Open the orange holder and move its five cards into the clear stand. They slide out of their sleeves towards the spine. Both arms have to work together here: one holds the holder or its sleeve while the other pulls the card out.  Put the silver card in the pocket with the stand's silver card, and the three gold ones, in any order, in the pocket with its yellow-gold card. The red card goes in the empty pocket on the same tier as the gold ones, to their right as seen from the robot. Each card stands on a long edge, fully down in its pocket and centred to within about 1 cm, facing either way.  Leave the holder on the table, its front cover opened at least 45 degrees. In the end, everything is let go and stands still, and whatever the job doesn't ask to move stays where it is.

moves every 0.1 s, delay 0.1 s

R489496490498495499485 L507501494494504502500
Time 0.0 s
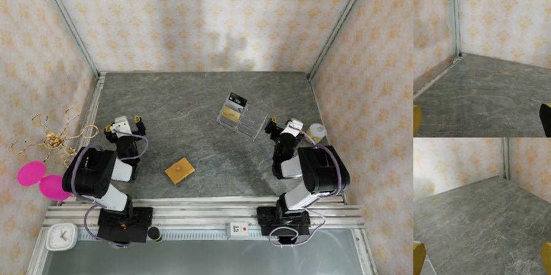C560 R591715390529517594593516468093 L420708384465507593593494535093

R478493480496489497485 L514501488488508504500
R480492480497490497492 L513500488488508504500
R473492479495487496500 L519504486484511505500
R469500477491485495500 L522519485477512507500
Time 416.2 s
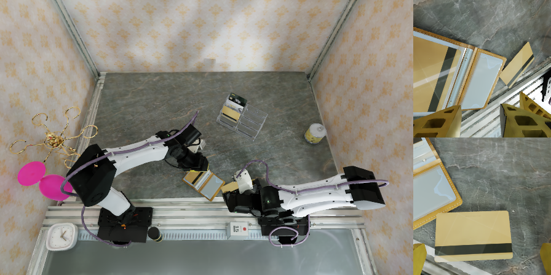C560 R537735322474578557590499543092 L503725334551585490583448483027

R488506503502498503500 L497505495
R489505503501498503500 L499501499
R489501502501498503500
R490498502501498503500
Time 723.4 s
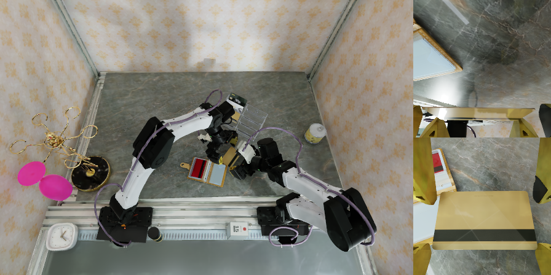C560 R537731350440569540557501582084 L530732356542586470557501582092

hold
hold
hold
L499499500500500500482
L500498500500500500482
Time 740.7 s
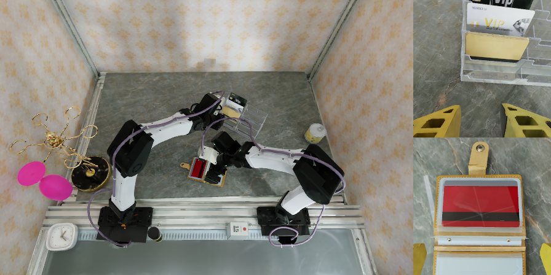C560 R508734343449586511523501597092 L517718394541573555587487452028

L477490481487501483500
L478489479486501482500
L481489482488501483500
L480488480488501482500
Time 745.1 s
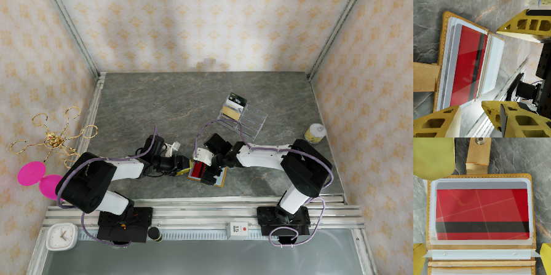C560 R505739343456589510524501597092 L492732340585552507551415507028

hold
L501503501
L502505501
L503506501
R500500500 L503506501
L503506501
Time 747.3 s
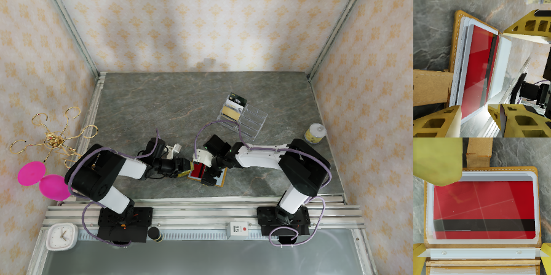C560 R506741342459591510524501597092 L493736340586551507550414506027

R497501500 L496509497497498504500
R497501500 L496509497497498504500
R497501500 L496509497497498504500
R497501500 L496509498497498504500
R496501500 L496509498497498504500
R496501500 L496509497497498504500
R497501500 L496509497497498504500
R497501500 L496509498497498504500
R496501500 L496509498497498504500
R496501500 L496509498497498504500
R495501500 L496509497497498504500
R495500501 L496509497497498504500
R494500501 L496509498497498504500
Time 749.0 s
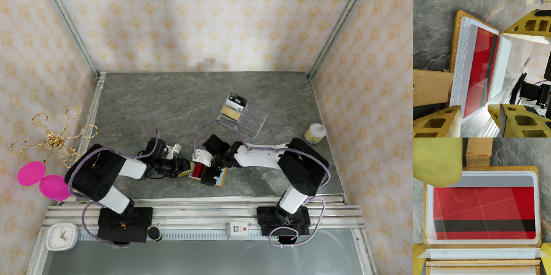C560 R506741342460591509524501597092 L493736340586551507550414506027

R493500501 L496509498497498504500
R493500501 L496509498497498504500
R493500501 L496509497497498504500
R493500502 L496509498497498504500
R493500501 L496509498497498504500
R493500501 L496509497497498504500
R493500501 L496509498497498504500
R493499502 L496509497497498504500
R493500501 L496509497497498504500
R493499501 L496509497497498504500
R493500502 L496509498497498504500
R493498502 L496509497497498504500
R492497502 L496509497497498504500
R492496502 L496509497497498504500
R491495503 L496509497497498504500
R491494503501500503500 L496509498497498504500
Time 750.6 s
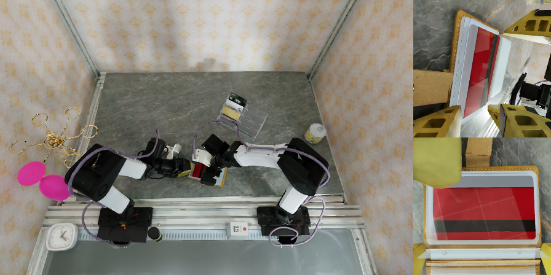C560 R506741342461592509525501597092 L493736340586551507550414506027

R490493503501500504500 L496509497497498504500
R490493503502500504500 L496509497497498504500
R490493503502499504500 L496509497497498504500
R490493503502499504500 L496509497497498504500
R490493503501499504500 L496509498497498504500
R490493503501499504500 L496509498497498504500
R490493503501499504500 L496509497497498504500
R491493503501499504500 L496509497497498504500
R491494503501499504500 L496509497497498504500
R491494503501499503500 L496509497497498504500
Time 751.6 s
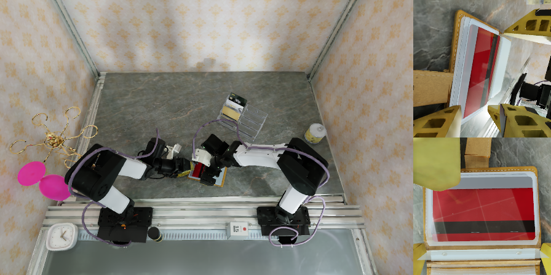C560 R505740343461592510525501597092 L493736340586551507550414506027

R496497501 L496509497497499504500
R496496501 L496509497497499504500
R496496501 L496509497497499504500
R496496501 L496508497497499504500
R496496501 L496508498497499504500
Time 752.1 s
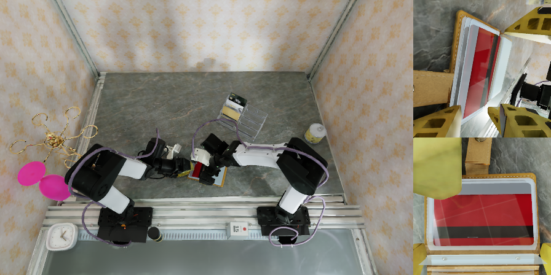C560 R504740343460591510524501597092 L493737340586551507550414506027

L497508498498499503500
R509506497 L497508498497499503500
R511507497499501496500 L497508498497499504500
R510507497499501497500 L496508497497499504500
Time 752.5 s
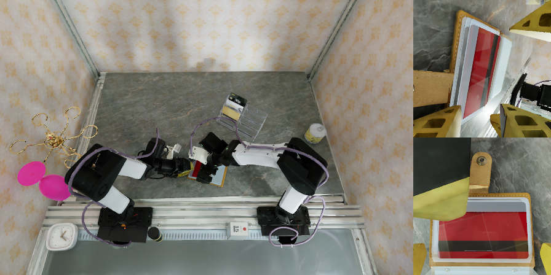C560 R501738344456589511523500597092 L493737340586551507550414506027

R512507497499501496500 L496508497497499504500
R513507496499501496500 L497508498498499503500
R513506496499501497500 L497508498498499503500
R513505497499501497500 L496508498497499504500
R513503498499501497500 L496508497497499504500
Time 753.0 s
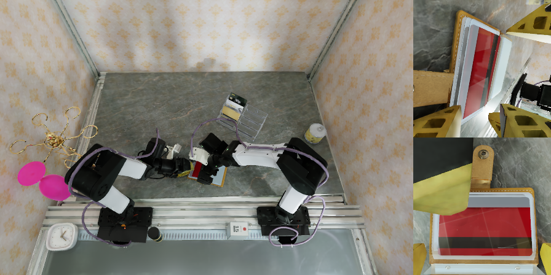C560 R502739343457590510523501597092 L493737340586551507550414506027

R513503497 L496508497497499504500
R514503496499501497500 L496508498497499504500
R515503495499500497500 L497508498497499504500
R514503496499500497500 L497508498497499504500
R513503496 L497508498498499504500
R512502497 L496508498497499504500
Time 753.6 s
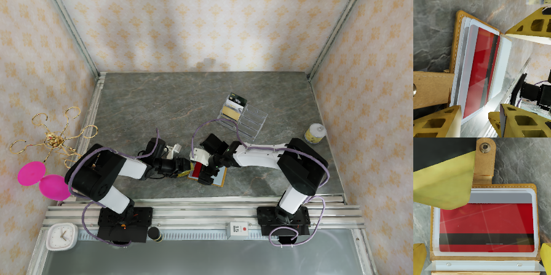C560 R502739343457590510523501597092 L493737340586551507550414506027

R512502497 L496508498497499504500
R511502497 L496508498497499504500
R509501497 L497508498497499504500
R505499499 L497508498497499504500
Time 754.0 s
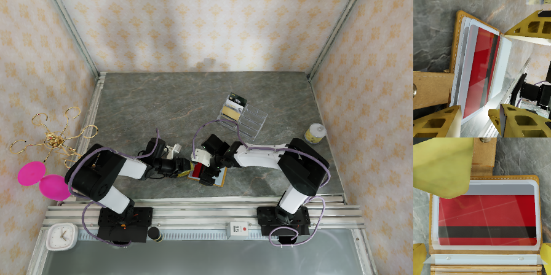C560 R504740342459591509523501597092 L493737340586551507550414506027

R502497501 L497508498498499503500
R500497502 L497508498498499503500
L496508498497499504500
L496508497497499504500
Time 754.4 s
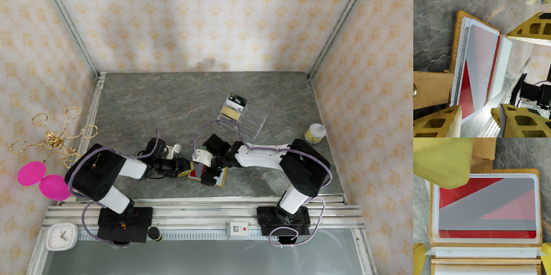C560 R506740342459591509523501597092 L493737340586551507550414506027

L496508497497499504500
L496508498497499504500
L497507498498499503500
R499500502 L497505498
R499500502 L498504499499499502500
R498500503 L498503499499500501500
R498500503 L498502499
R498500504 L499501499500500500500
R498500503 L499501499
R498500503 L498502499
R497500503 L498502499
R497500502 L498502499
R497500502 L498502500
R497500502 L498502500
R498500502 L498502500
R498500502 L498502500
R498500502 L498502499
R498501502 L498502500
L498502500
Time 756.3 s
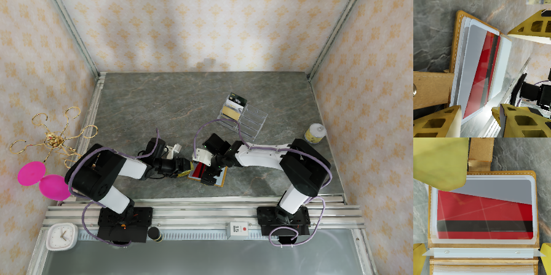C560 R505739343459591509523501597092 L493736340586551507550414506027

L498502500
L498502500
L498502500
L498502500
R499500500501501500500 L498502500
R498500501 L498502500
L498502499
R499500501 L498502500
R499500501 L498502500
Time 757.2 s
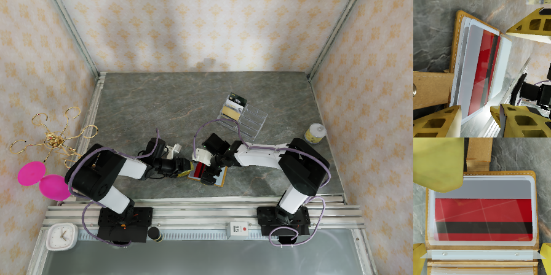C560 R505740343459591509523501597092 L493736340586551507550414506027

L498502500
R499501501 L498502500
R500502500 L498502500
R500502500 L498502500
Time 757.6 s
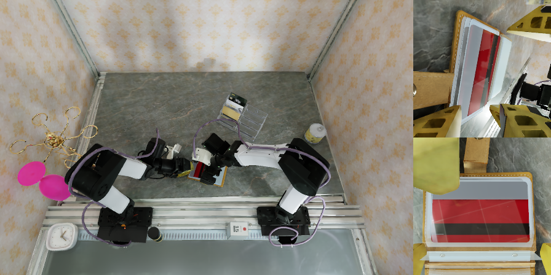C560 R505740343459591510524500597092 L493736340586551507550414506027

R500502499 L498502500
R501502499 L498502500
R501502499 L498502500
R501502499 L498502500
R501502499 L498502500
R501501499 L498502500
L498502500
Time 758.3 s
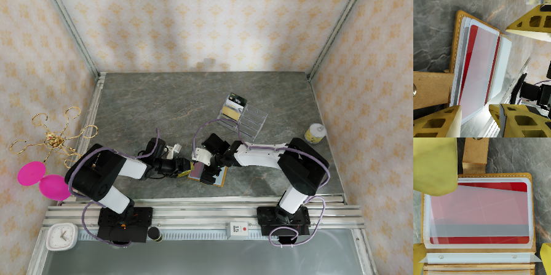C560 R505740344459591510524500597092 L493736340586551507550414506027

L498502500
L498502500
L498502500
L498502500
L498502500
R501501498 L498502500
R501501498 L498502500
R501501498 L498502500
R501501497 L498502500
R501501497 L498502500
R501502497 L498502499
R501502498 L498502500
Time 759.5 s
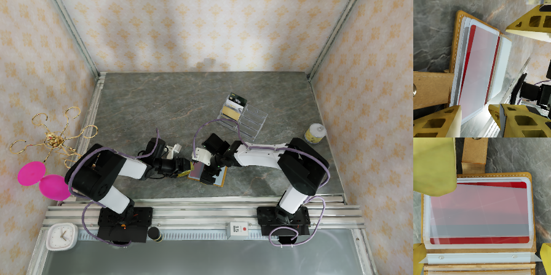C560 R505740344459591510525500597092 L493736340586551507550414506027

R501502498 L498502500
R501502498 L498502499
R501502498 L498502500
R501502498 L498502499
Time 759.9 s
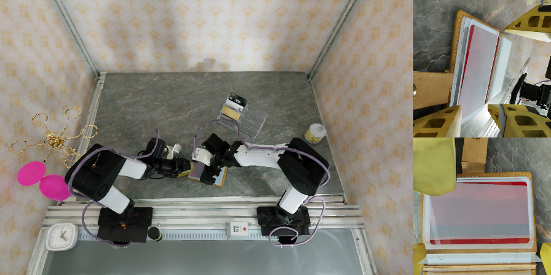C560 R505740344459591511525500597092 L493736340586551507550414506027

R501502498 L498502499
R501502498 L499502499
R501502498 L499502499
R501501498 L499502499
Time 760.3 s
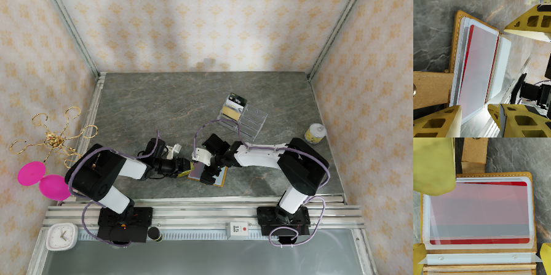C560 R505740344459591511525500597092 L493736340586550507550414505027

R501501498 L499502499
R501501498 L499502498
L499502498
L499502498
L499501499
L499502499
R500500498500500500488
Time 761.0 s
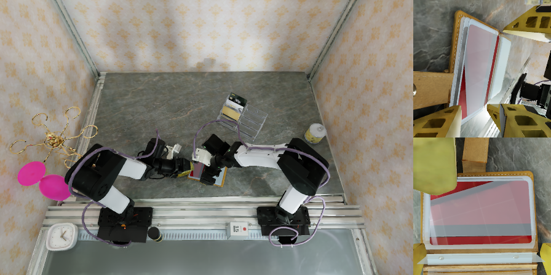C560 R505741343459591511525500597092 L493736340586550507550414505027

R500500498500500500488
R501500499500500500493
hold
hold
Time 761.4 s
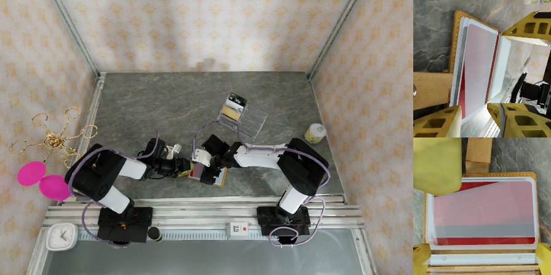C560 R505741343459591511524500597084 L493736340586550507550414505027

hold
R502499500499500498506
R503498500498500496500
R504498499498500496500
R504497500498500495500
R505496499498500495500
R506496499498500495500
R507496499498500496500
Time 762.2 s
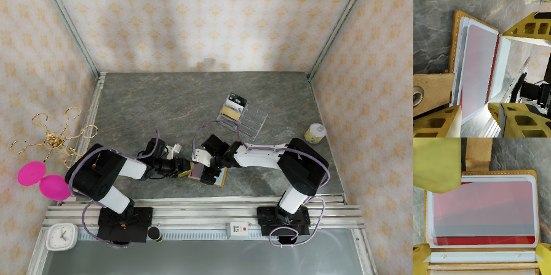C560 R505741343460591510524500597084 L493736340586550507550413505027

R508496499498500496500
R509495499498500497500
R511495498498500497500
R509495498499500497500
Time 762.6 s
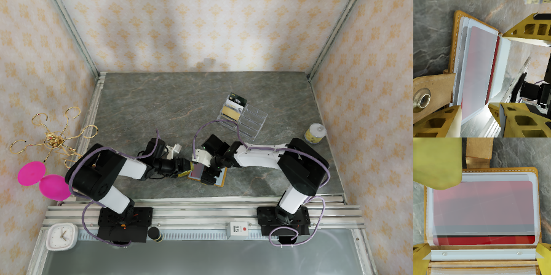C560 R506741342461592510525500597084 L493736340586550507550413505027

R508495497
R506495498
R506495499
R506496500
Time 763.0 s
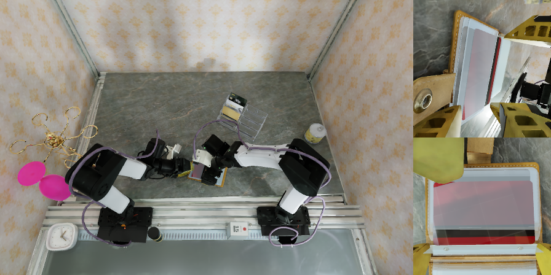C560 R507741342462592509525500597084 L493736340586550507550413505027

R506496500
R504496499
R502497500
R500497501
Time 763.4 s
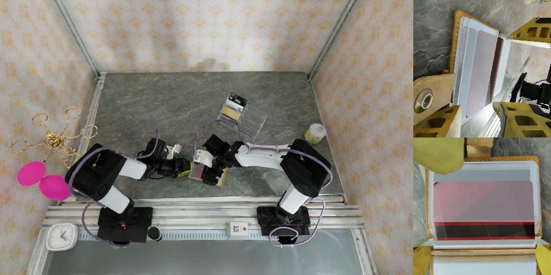C560 R508740341464593509525500597084 L493736340586550507550413505027

R498497501
R497498501
R496498502
R496498502
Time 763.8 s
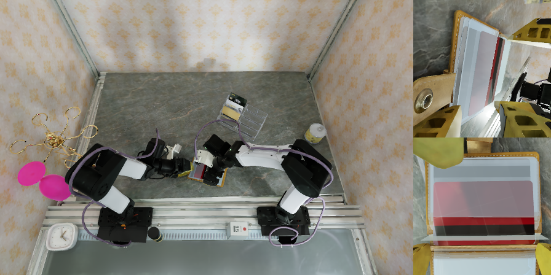C560 R509740341465593509525500597084 L493736340586550507550413505027

R496498501
R496498501
R496498501
R496498501
R498498501500500501490 L497499500
R500499500500500500490 L495497501
R501499499 L494495501
R502499499500500501490 L494494501
R502499499502500506490 L496491501503502499500
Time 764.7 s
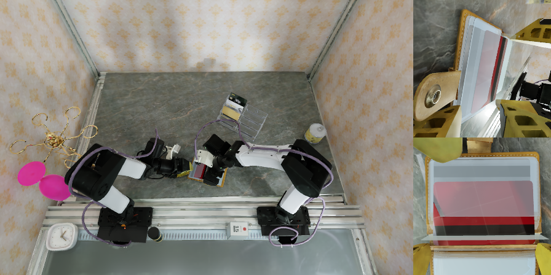C560 R509740341465593509524500597084 L492737340586551506550414507027

R502499499503500510490 L498489502505503497500
R503500499504500513490 L500486503508504495500
R500500501505500516490 L500484504509505494500
R497499502505500517490 L501482504512507492500
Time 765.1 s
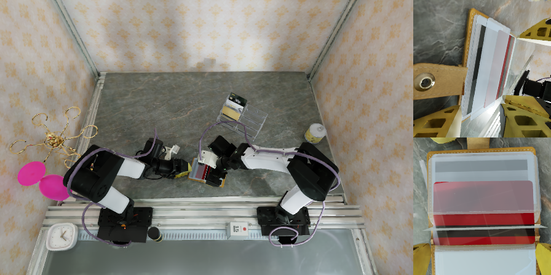C560 R511740340459591509525501597084 L490737339586552505551414506027

R495498503506500518490 L502480503514509490500
R494496504506500518490 L504481504514508491500
R494495503507500519490 L505481505512506492500
R494495503506500514490 L506482506511505492500
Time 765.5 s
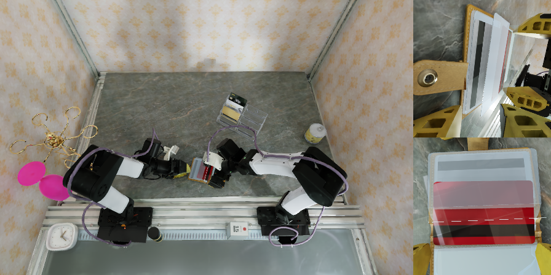C560 R512740340447584512525502597084 L489737338587550503550413501027

R494496503504500510490 L506482506510504492500
R494496504503500507490 L506482507509503492500
R494496504503500506490 L506482507508503492500
R495497503503500505490 L506483507509503493500
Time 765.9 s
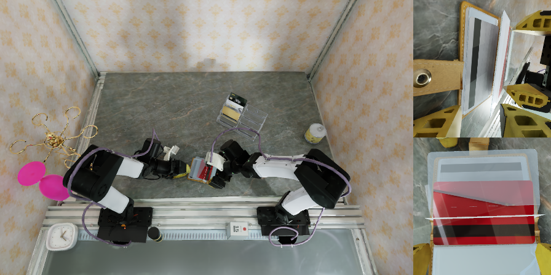C560 R512740340441580513525502597084 L489737337587549502549413499027

R496498503503500505490 L506483508509503493500
R496498503502500504490 L506484509509502494500
R496497503502500503490 L505486509508501495500
R497497503 L504489508506500497500
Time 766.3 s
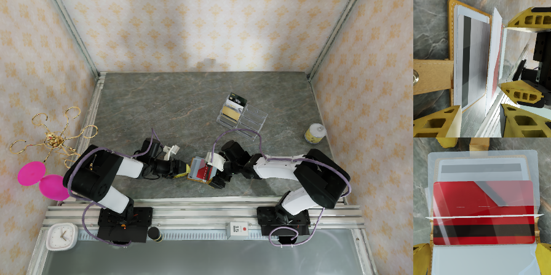C560 R511740340439578514525501597084 L490735337589546501546411495027

R498498502 L503491507505500498500
L502494505503500499500
L502495504
L501497504
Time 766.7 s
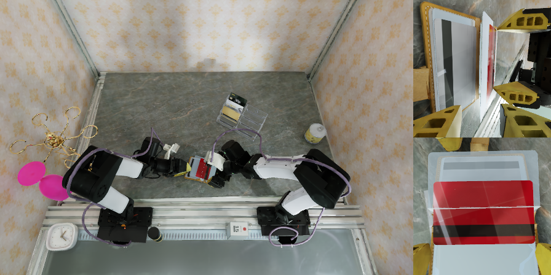C560 R511739341438577515524501597084 L490733338590544502544411492027

L501497504
L501498503
hold
hold
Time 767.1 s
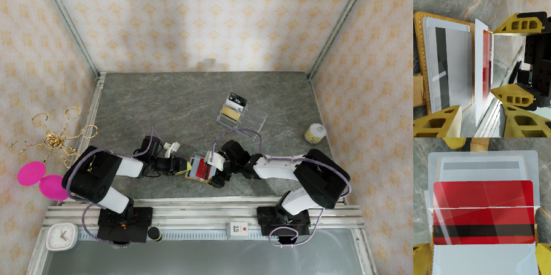C560 R511739341438577515524501597084 L491732339590544503544411491027

L499502499
L499502499
L499502499
L499502499
L500502499
hold
L501502499
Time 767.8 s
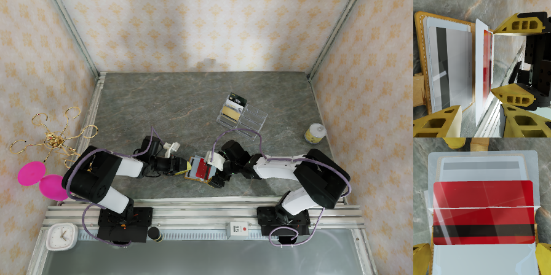C560 R511739341438577515524501597084 L490732339590544503544411491027

L502504498
L502505497
L503506497500499500500
L504507497
L504509496
L502512494498498501500
L500512495497498502500
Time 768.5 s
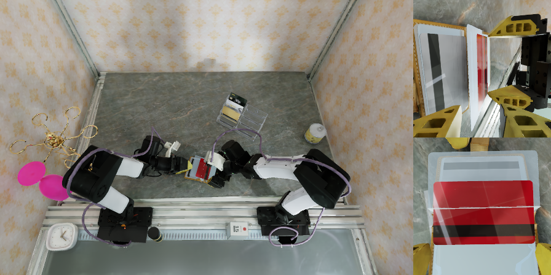C560 R511739341438577515524501597084 L492732340591542504542410488027

L499511495497498502500
L500510495497498502500
L500510495497498502500
L499509496497499502500
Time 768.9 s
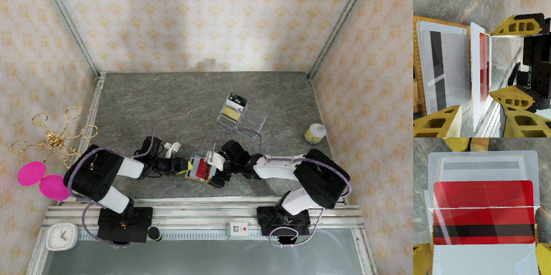C560 R511739341438577515524501597084 L492733340590543504543410490027

L499505498
L500502500
hold
hold
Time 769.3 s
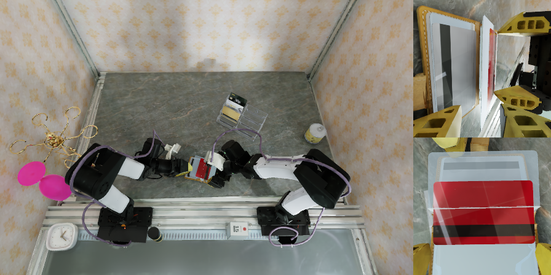C560 R511739341438577515524501597084 L492734339590544505544411492027

hold
hold
L501501499500500500495
L501501499500500500495
L501501499500500500495
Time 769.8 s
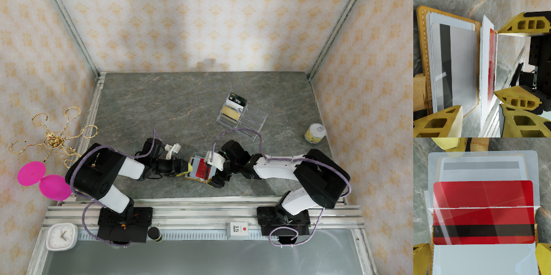C560 R511739341438577515524501597084 L492735339590544504544411492024

L501500500500500500495
L500500500500500500495
L500500500500500500495
L500500500500500500495
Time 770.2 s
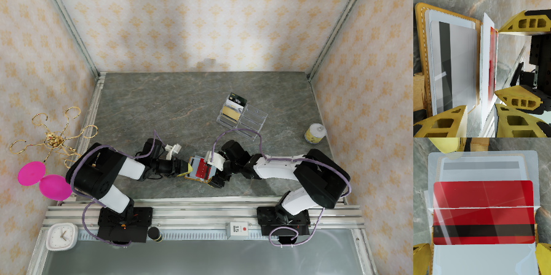C560 R511739341438577515524501597084 L492735339590544504544411492017

L500500500500500500495
L500500500500500500495
L500500500500500500495
L500500500500500500495
